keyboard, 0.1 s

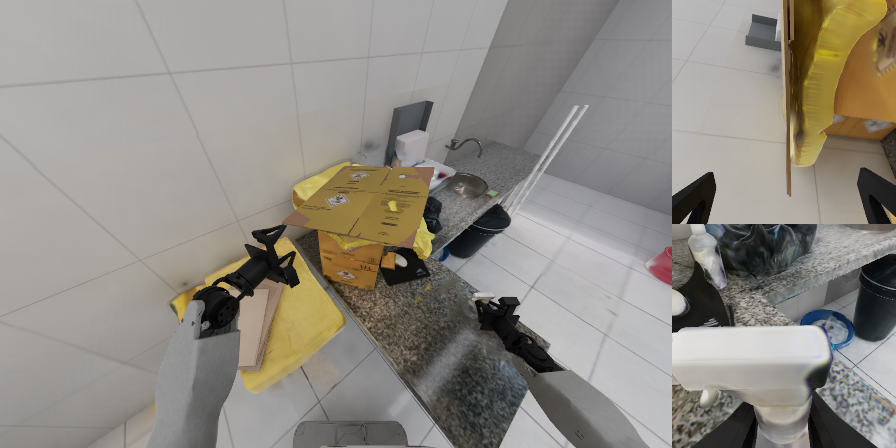R 526 707 322, 3 35 94, 100 -1 -2, 30. L -130 402 347, 50 8 86, 13 98 -17, 89. Base. Camera 830, 0 70 72, 100 0 0

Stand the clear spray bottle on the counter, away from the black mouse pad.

R> d2 f2 s12 x30
